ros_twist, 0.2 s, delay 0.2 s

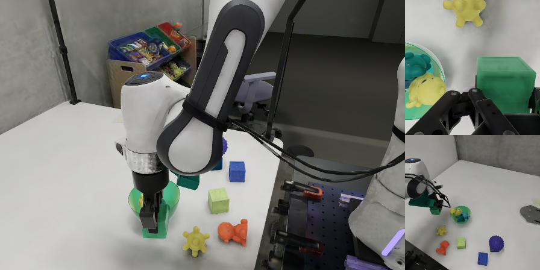R 494 138 153, 1 3 -100, -31 95 2, 48. Camera 242 520 657, 29 -80 -52, -94 -34 0

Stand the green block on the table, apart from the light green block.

twist: {linear: {x: 0.009, y: 0.023, z: -0.063}, angular: {x: 0.00, y: 0.00, z: 0.00}}
gripper: {position: 0.008}
